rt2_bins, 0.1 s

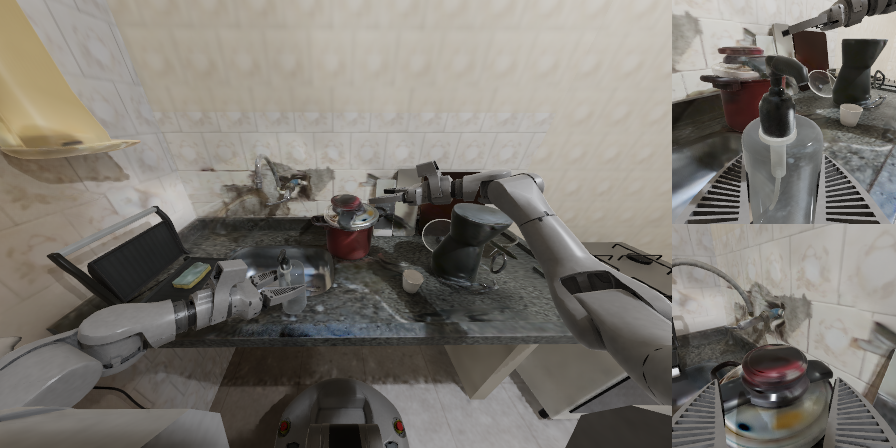R 562 -141 284, 55 77 -31, 81 -59 -2, 119. L 281 151 133, 67 -66 -34, -70 -71 0, 79. Base. Camera -112 27 548, 87 0 -50, 0 -100 0

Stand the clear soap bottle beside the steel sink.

0 128 128 128 128 128 128 1 128 129 121 128 129 128 173 128 128 128
